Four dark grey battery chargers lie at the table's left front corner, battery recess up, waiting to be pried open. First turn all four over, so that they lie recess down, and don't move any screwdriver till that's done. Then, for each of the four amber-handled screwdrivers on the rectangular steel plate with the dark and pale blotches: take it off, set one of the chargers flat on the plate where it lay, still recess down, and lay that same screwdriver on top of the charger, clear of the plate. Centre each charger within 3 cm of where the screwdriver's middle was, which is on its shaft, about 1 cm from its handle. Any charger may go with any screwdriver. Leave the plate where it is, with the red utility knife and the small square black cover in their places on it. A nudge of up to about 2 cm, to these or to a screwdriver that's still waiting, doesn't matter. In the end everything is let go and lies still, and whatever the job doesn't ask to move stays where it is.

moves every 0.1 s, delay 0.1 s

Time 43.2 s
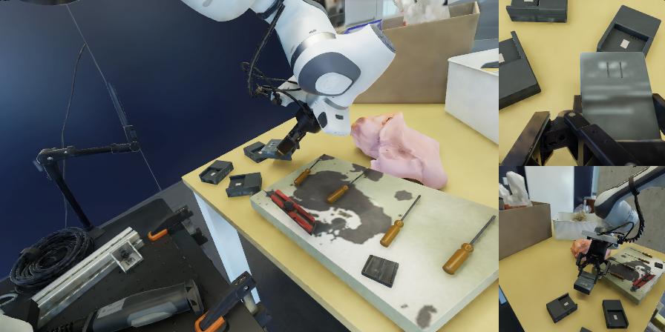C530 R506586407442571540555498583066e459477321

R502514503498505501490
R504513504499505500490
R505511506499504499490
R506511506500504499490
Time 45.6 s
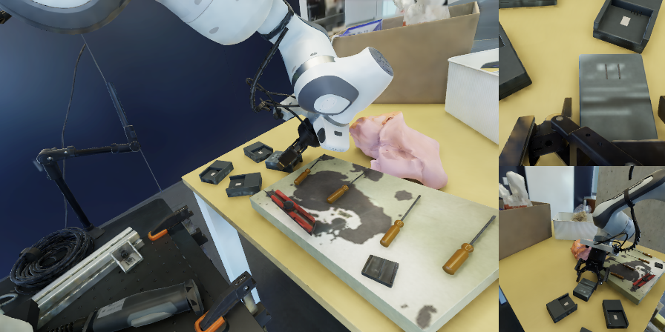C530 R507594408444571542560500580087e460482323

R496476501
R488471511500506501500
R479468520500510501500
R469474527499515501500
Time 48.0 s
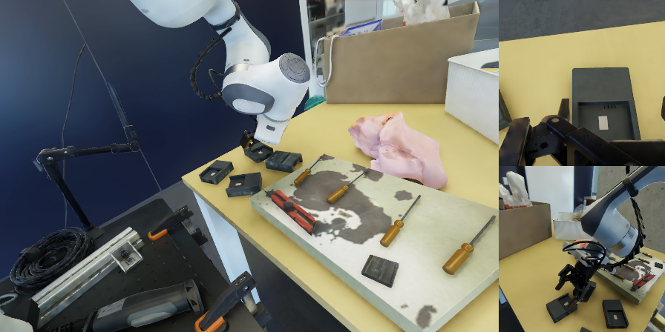C530 R489589433467570563588500547087e450465329

R497495497
R499497497
hold
hold
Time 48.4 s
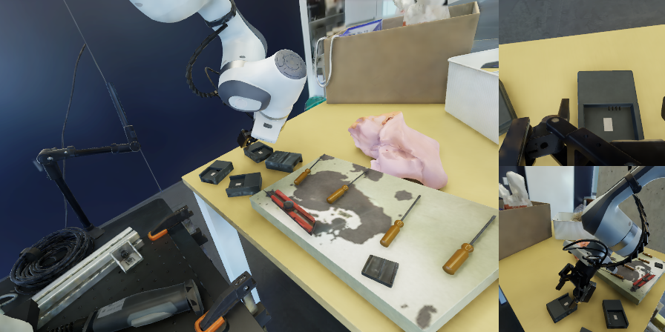C530 R488587433467571562588500547087e449463328

R501502500
R502502500
R501501501
hold
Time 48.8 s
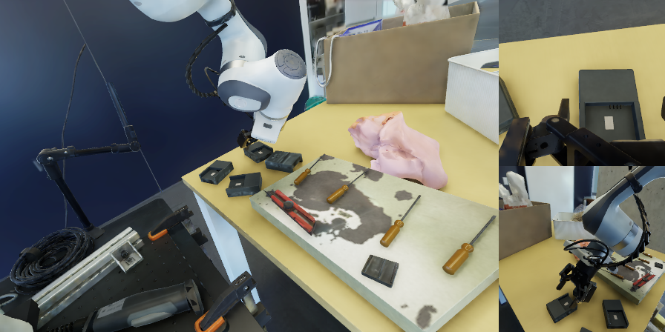C530 R489587432467571562588500547087e449463328

R500501502
R500501502
R500501502
R500501502
R499507500
R499512498
R499514497
R500515498
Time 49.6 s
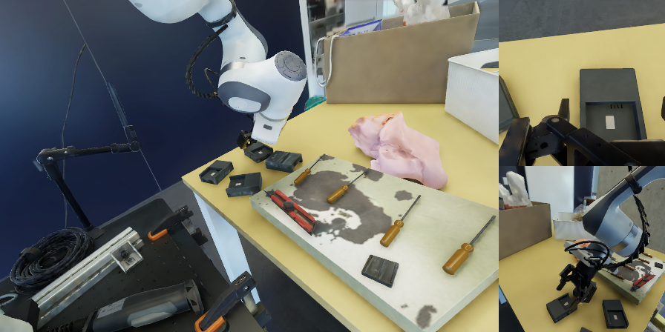C530 R488589432466571562588500548087e450464328

R501514499
R502513501
R503512502
R503511503
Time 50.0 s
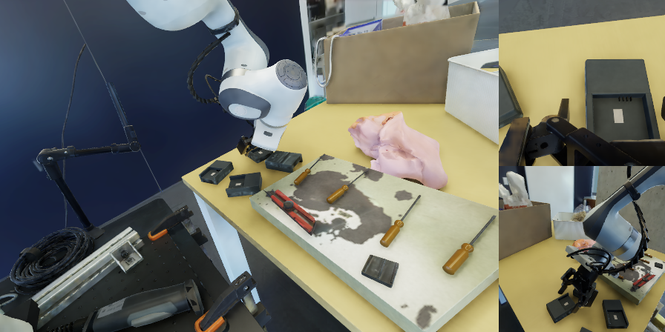C530 R487592430466571562588500548087e450465328

R504512504
R505509504
R505507505
R506504505
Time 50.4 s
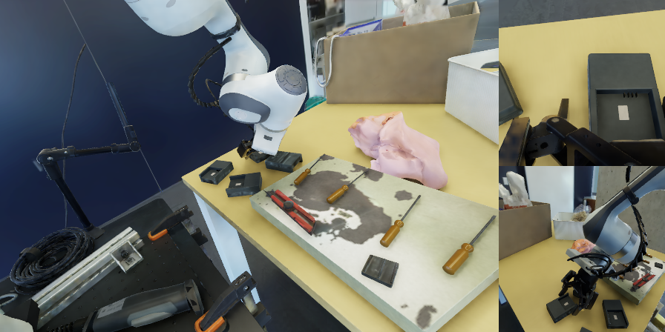C530 R487595430466571562588500548087e451467329

R506503505
R505502504
R505502504
R504503503
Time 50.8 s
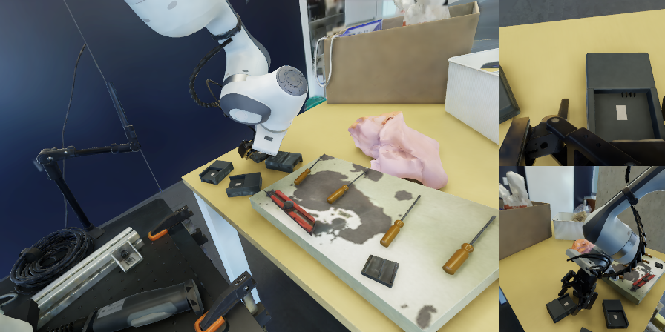C530 R487595431466571562588500548087e451467329

R503503503
R502502502
hold
hold
